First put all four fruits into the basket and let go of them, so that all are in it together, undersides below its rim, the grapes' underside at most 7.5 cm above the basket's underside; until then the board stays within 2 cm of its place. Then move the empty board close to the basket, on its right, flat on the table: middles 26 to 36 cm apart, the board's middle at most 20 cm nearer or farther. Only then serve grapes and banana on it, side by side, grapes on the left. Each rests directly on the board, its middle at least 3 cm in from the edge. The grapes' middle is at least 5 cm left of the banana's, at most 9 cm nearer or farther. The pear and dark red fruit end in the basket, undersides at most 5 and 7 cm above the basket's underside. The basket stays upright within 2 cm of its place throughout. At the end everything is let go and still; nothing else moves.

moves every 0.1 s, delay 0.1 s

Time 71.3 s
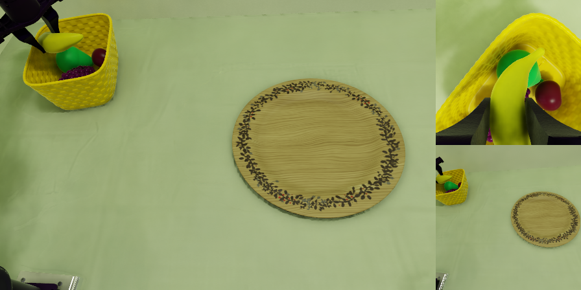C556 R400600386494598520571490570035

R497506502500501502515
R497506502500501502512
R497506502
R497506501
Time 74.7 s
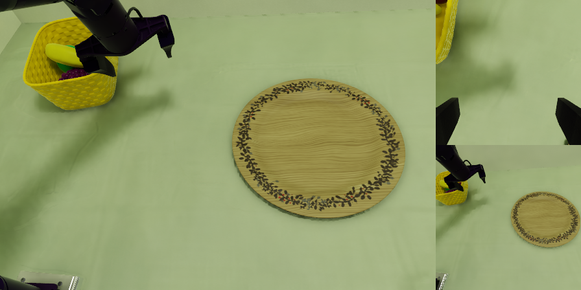C556 R458594357504592538598488519100

R538501485505509501500
R538501485504509500500
R538503484504509500500
R538505484504509501500
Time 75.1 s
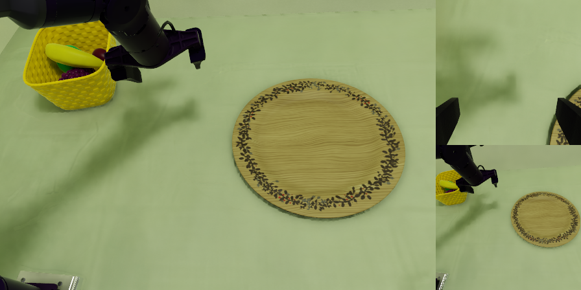C556 R471595351507590542599489506100

R538507483504509502500
R537507483503509502500
R537507483503509502500
R538506484504509502500
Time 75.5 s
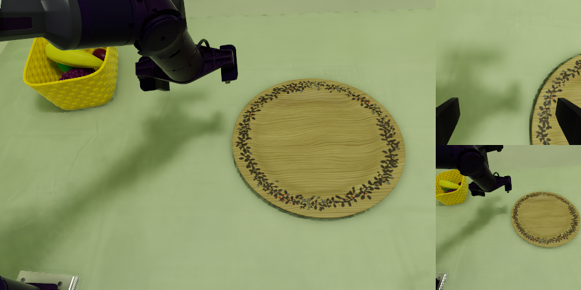C556 R483598344509589544600492494100

R540504485505509501500
R541503486505509500500
R541503486505509501500
R541502486505508501500
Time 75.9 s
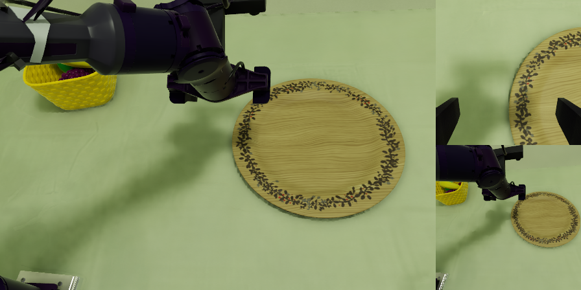C556 R495601338512588547598496482100

R541502486505508501500
R539503485504508502500
R538503485504508502500
R537503485504508503500
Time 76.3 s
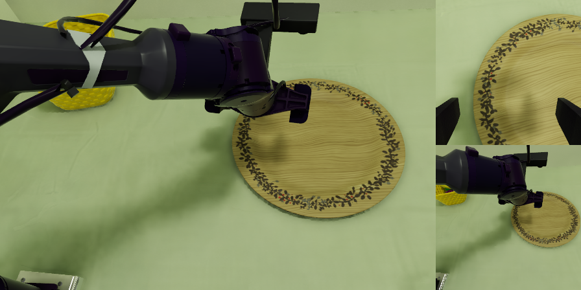C556 R509604332517586549596498470100

R537503484505507503500
R537503484505507503500
R537502484505507503500
R537502485505508503500
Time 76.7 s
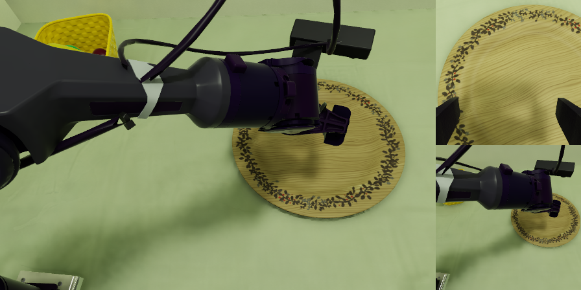C556 R522606326519584551592503461100

R537502485505508503500
R537502485506508503500
R536502485506508504500
R536502484506508504500
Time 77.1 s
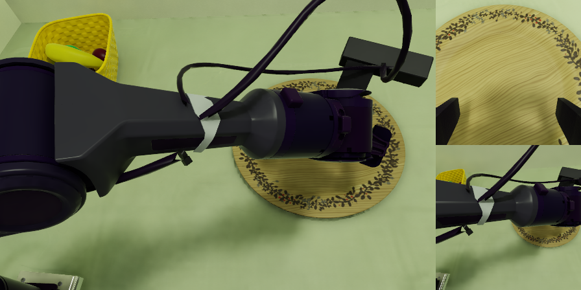C556 R533608321522582553588507453100

R536501484506508504500
R533501486505507504500
R524499490504505503500
R519499492503504503500
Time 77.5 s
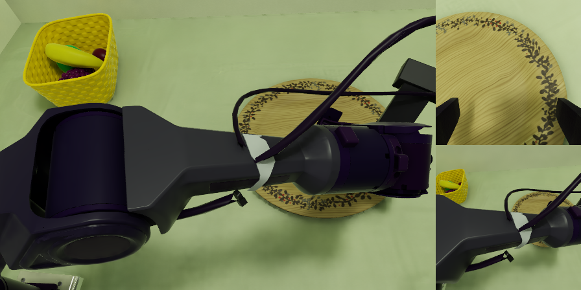C556 R546611314524580555581514444100

R516498493503503502500
R515498493503503502500
R513499494502502501500
R511498495501502501500
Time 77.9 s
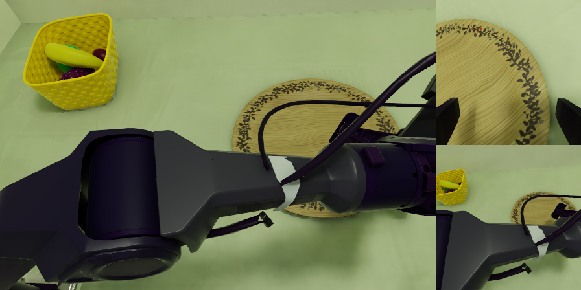C556 R551612312525579557579517441100

R506497497
R505496497
R506497497501500501500
R507498496
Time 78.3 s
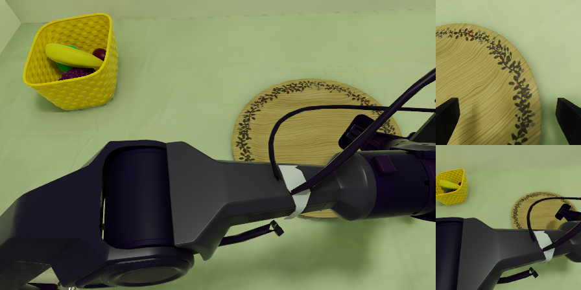C556 R554612312526578557577519439100

R507498495501501501500
R505498496
R503497497
R501496498
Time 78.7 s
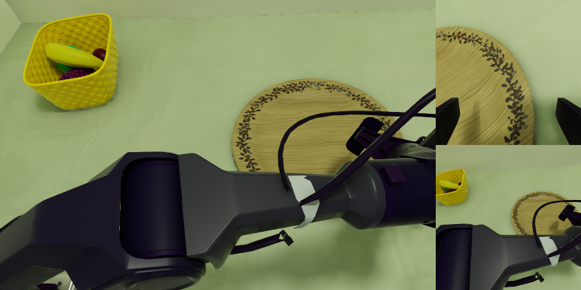C556 R556613310526577558576521438100

R500496499
R500496499
R500496499
R500497499
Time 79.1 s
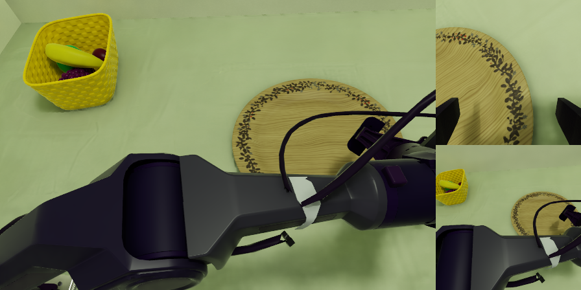C556 R556612310526577558576520439100

R499498499
hold
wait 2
R498512501
R496524503
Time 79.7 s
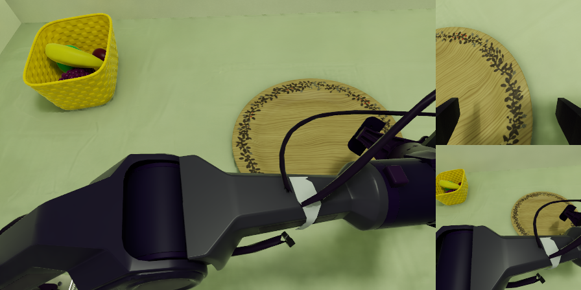C556 R556613310525578558577521439100

R494527505
R494525508
R491515512
R489507515
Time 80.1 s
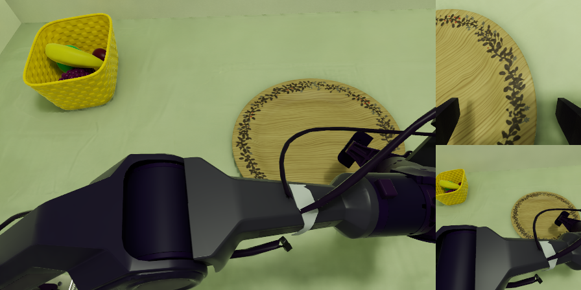C556 R553621309524579557576521439100

R485499520499499500500
R480498523498498502500
R475498525496498505500
R471498527495497507500
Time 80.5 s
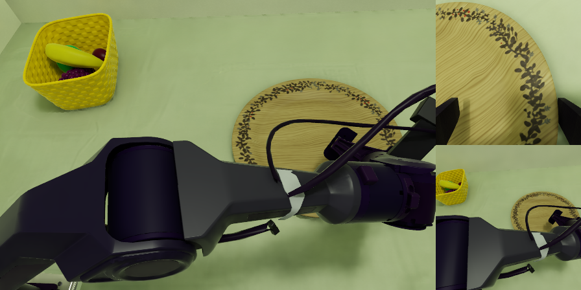C556 R549622313525580554575519437101

R463497533495495510500
R457497539495494512500
R453497543496493512500
R450497544497492512500
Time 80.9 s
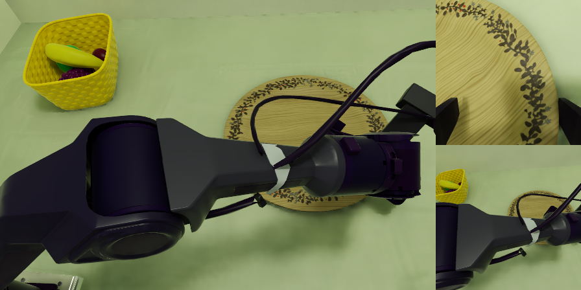C556 R543622317519586548574520435101

R449497544498493510500
R450497543500494508500
R451497542500495507500
R454497542501495505500
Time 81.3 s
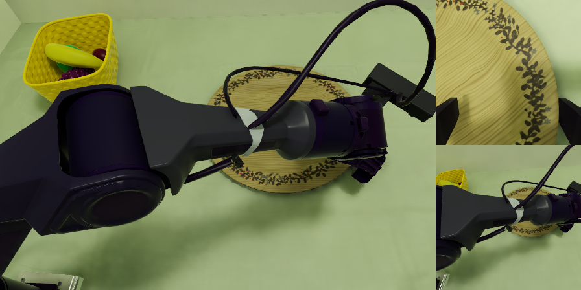C556 R532622326512588545574523437102

R454497541501496505500
R454497541501496504500
R454497541502496504500
R454497541502496504500
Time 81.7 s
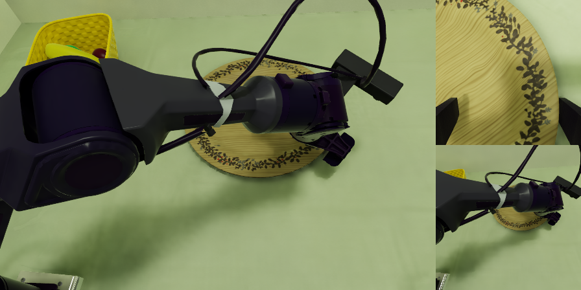C556 R522622334510589544574523437102

R454496541502496503500
R453496540502497503500
R454496539502497503500
R456496537503497503500
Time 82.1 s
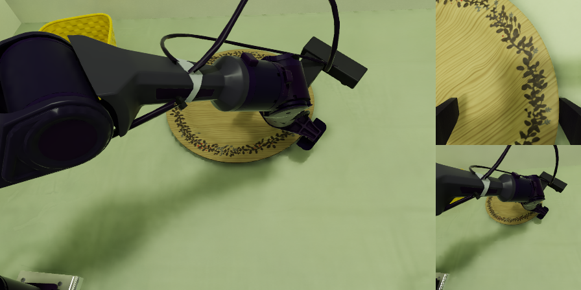C556 R514622341510589544575523438102

R466496529503497503500
R470496525502497503500
R473496522502498503500
R481496516502498503500
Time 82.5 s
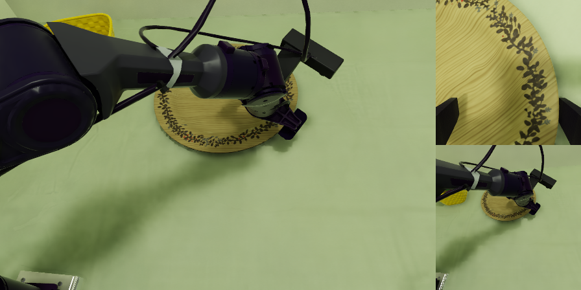C556 R508622346509589545575524438102

R487496511502497503500
R490496508502497503500
R491495508502497503500
R493496507501497502500
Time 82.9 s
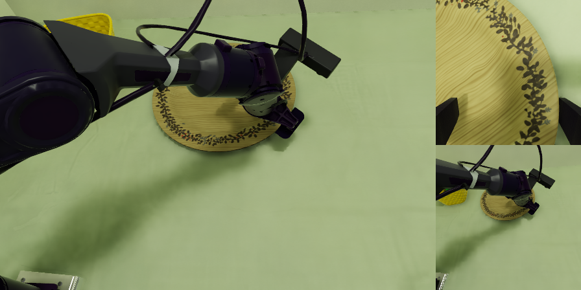C556 R507622346509589545575525438102

R496496505501497502500
R498496504501498502500
R500496502
R501496502
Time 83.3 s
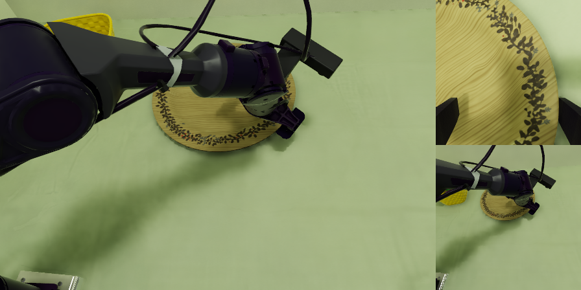C556 R507622346506589545575526439102

R500497503
R500497503
R500498503
R500498503
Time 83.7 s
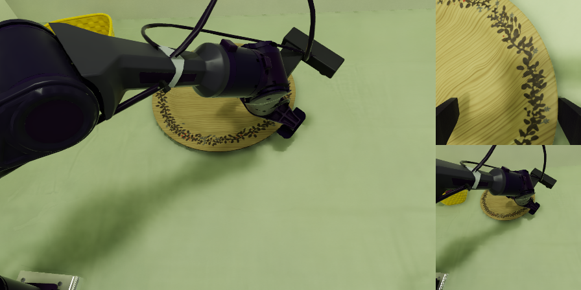C556 R507622346506589546575527439101

R500498503
R500498503
R500498503
R500498503
R500499503
R500499503
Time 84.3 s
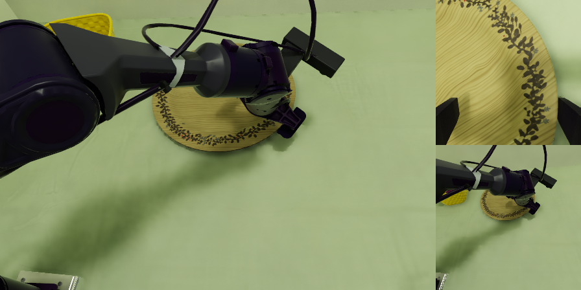C556 R507622346505589546575527440101

R499499502
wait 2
R504499496
R510498492
R514496489
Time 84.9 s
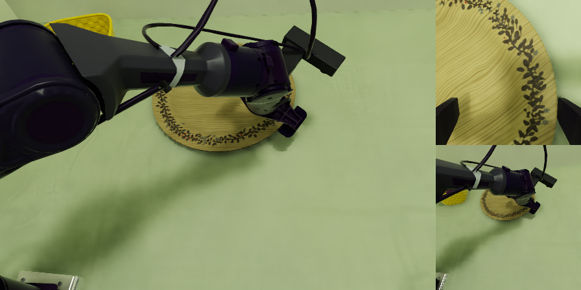C556 R508621346506588546576527440101

R516497484
R512488485
R508478488
R499464492497499499500
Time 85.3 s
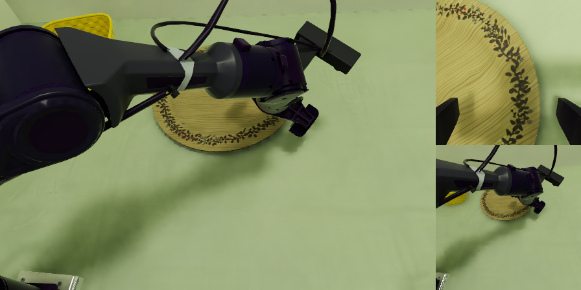C556 R512617344505588548576528441101

R494452495497497497500
R483458500497492495500
R473470504496488494500
R464485509495484493500
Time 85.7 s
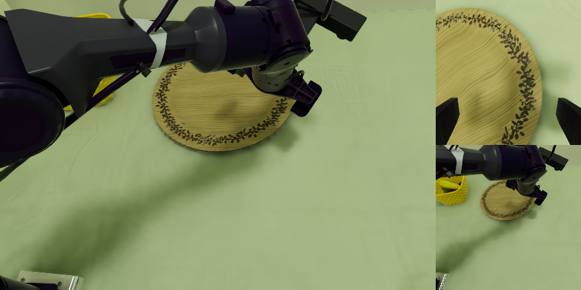C556 R508601345506588547581524447101

R460495509494483493500
R459499508494483493500
R462498508495483492500
R464497509495483491462
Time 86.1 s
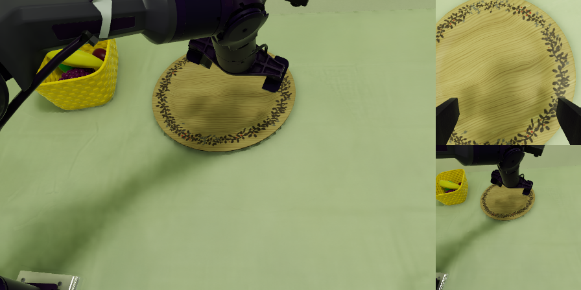C556 R494599350502590544592516464101

R465497509496483491462
R464497509496483491477
R464497509496483491495
R464497510496483491500
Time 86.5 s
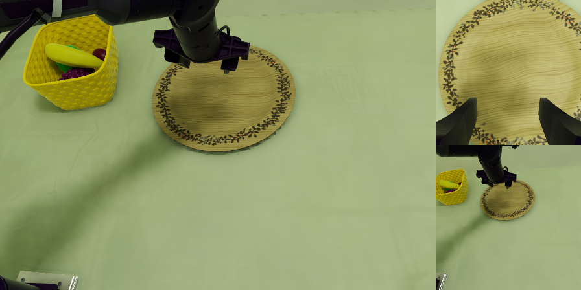C556 R481596355500591541598507483064

R465497510496483491500
R465497509497483491500
R465497509497483492500
R465497509497483492500
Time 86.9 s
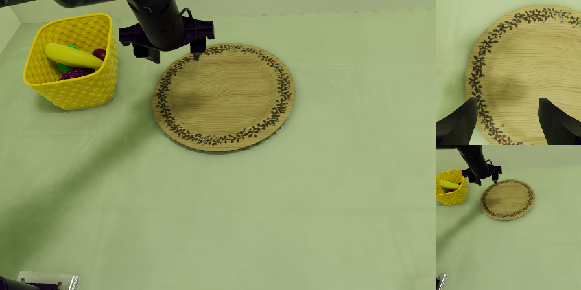C556 R468594360499592539600499504063

R465497510497482492500
R464497509496482492500
R464497509496482492500
R465496509497482492500
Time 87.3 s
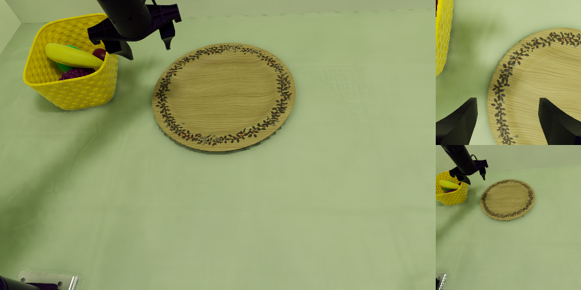C556 R456593365498593537597493523063

R466495510497482492500
R466495511498482493500
R465496511498482493500
R465499511497482493500
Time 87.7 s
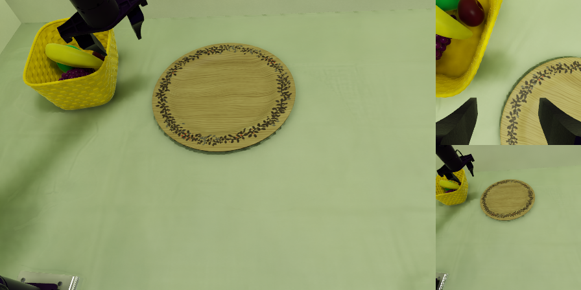C556 R441590370496594535588487546063

R465502512497482493500
R466504511497482493500
R466504511497482493500
R466504512497482493500
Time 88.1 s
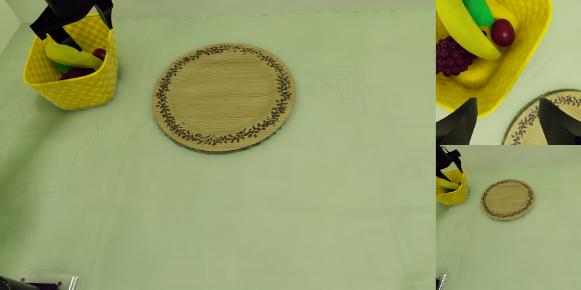C556 R429589375494594533577483562063

R466503512497482493500
R466504512497482494500
R469504510497483494500
R479504507498488495500
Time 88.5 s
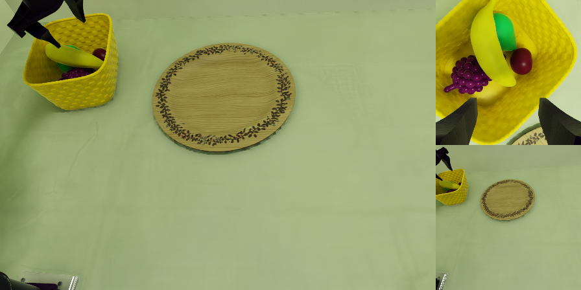C556 R414588381492595530559480579063

R484504506498490495500
R487504505498492496500
R489504505498492496500
R491505504499494496500
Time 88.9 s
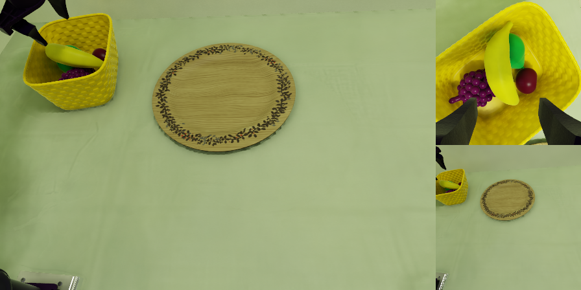C556 R407588383491596528549479585063

R493505503499495497500
R497505502499497497500
R498504502499497497500
R498504502499497497500
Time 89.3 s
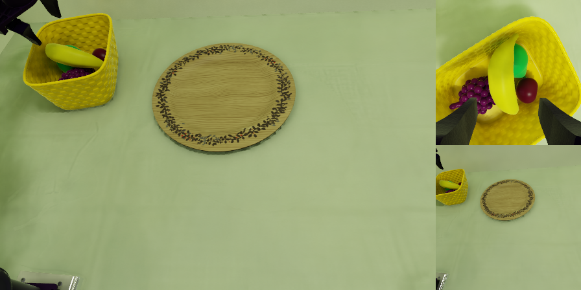C556 R404588384491596528544479587063

R497504502498497497500
R496505502498497497500
R498505501498498497500
R501505501
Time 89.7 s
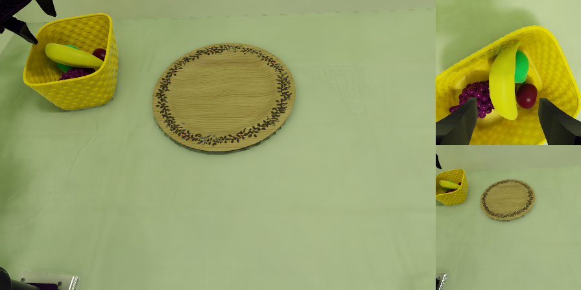C556 R401588385491596527540479589063

R504505500
R505504500
R505504500
R505505500
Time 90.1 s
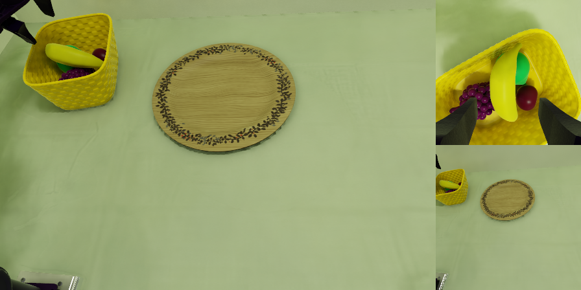C556 R401588385491596526539479590063

R504504500
R502503500
hold
hold
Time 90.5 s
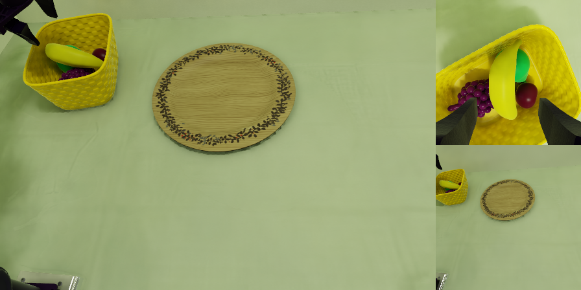C556 R402589385493596526538479590063

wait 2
R500514501498499500500
R499526502497499500500
R499525502497499500500
R499525503498499499500
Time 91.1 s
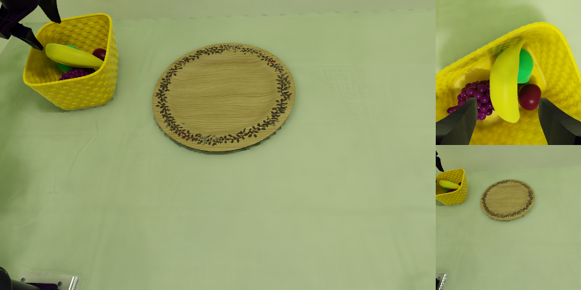C556 R402595385493597523539482590063

R499522504498498499500
R499520504
R499518503498498500500
R498513504
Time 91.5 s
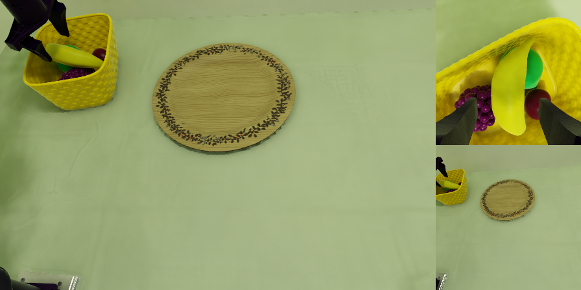C556 R402601386493598520538484591063

R498510503
R499507504
R498507505501499500500
R498508504
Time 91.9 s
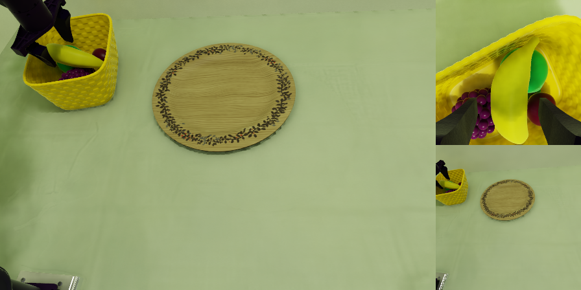C556 R402605386494598518538485591063

R498509503499499500500
R498505503
R498501503501499500460
R499499502501499500460
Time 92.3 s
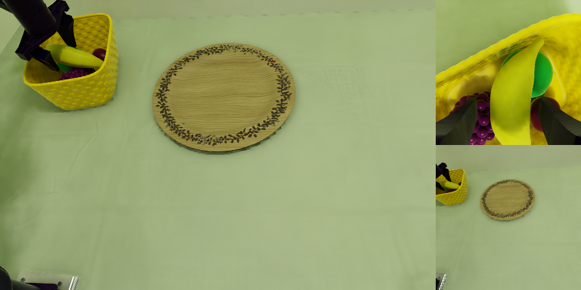C556 R402608386494598516538487592049

R499498503502499500460
R499498503502499500463
R499498503501499500464
R499498502501499500464
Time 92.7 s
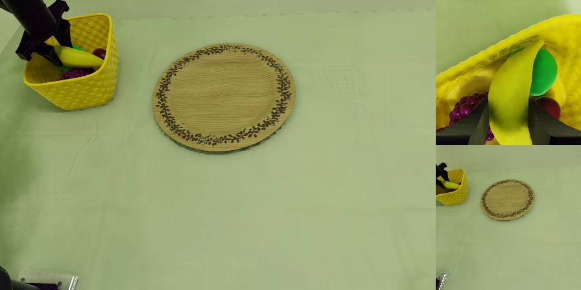C556 R402608386494598517538487592037

R498498502
R499499501
hold
hold
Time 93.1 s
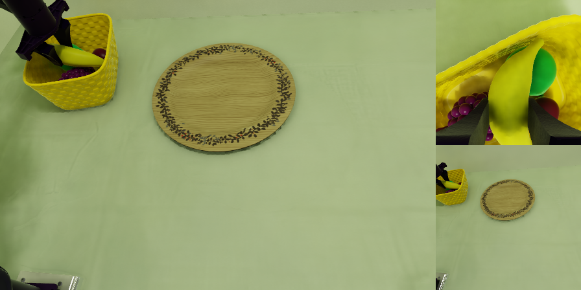C556 R402608387494598517537487592037

R502488499502500500490
R505476497504500501490
R509463494505501501490
R513455491506501501490
R515459489505502501490
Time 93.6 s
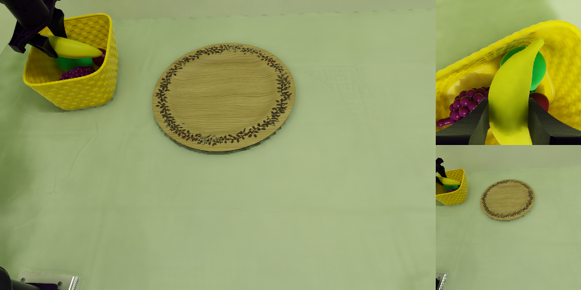C556 R402598387493597524536480591037

R515465488503502501490
R512477489
R509485490
R507492492
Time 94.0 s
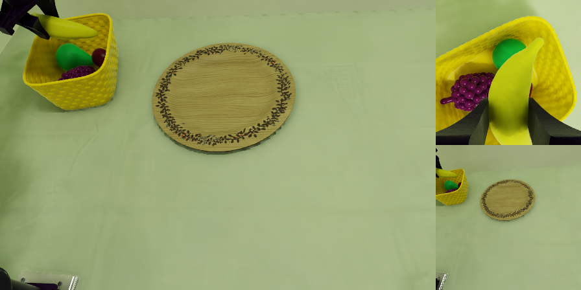C556 R405588385493596528536476590037

R505495494
R504496496
R504496497
R504496497
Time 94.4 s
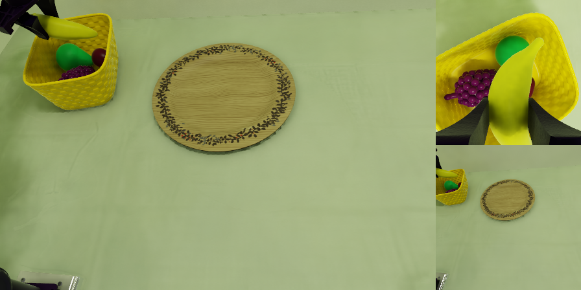C556 R406588384493596527536477591037

R503496498
R502498499
hold
hold
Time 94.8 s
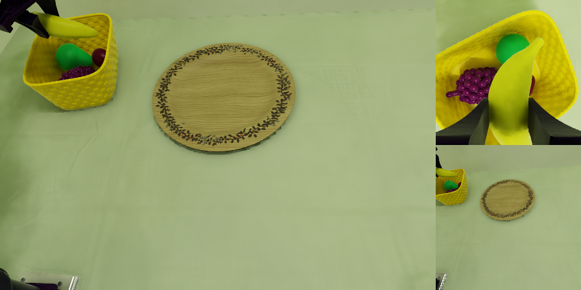C556 R407587384493596526537478590037

hold
R514500497500506499490
R527500494499511499490
R538501491498516498490
R543503490498518497490
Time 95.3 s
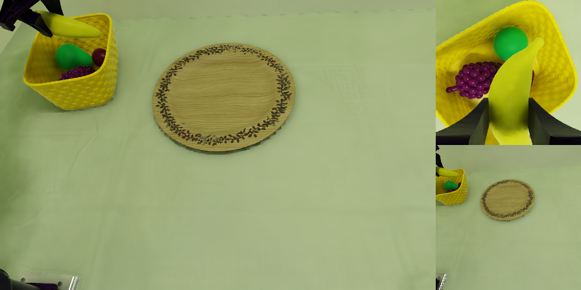C556 R413586382495596526545479587037

R544504489498518497490
R544504490498518496490
R544505491498518496490
R544505491498518496490
